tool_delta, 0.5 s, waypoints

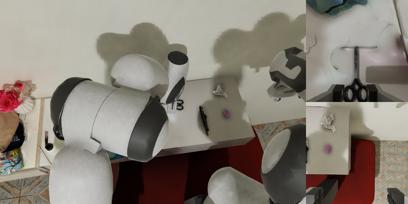R 485 693 373, 0 100 -1, 99 0 14, 78. L 83 875 468, 0 100 0, 8 0 100, 27. Camera 947, 0 89 45, 100 0 0

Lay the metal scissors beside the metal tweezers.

R500500500500500500499 L499501547500500499502
